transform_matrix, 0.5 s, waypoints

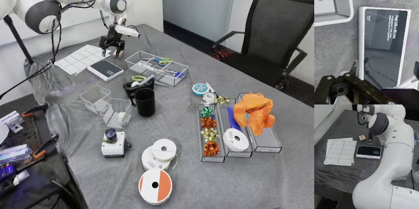R 599 253 72, -47 -10 -88, -86 -17 48, 88. Camera 266 -727 611, 39 62 -68, 82 -58 -6
matrix: 0.196 -0.863 -0.466 0.599 -0.981 -0.171 -0.096 0.253 0.003 0.476 -0.880 0.072; gripper: 0.088

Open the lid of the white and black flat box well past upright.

matrix: 0.188 -0.866 -0.463 0.599 -0.982 -0.163 -0.093 0.259 0.005 0.473 -0.881 0.046
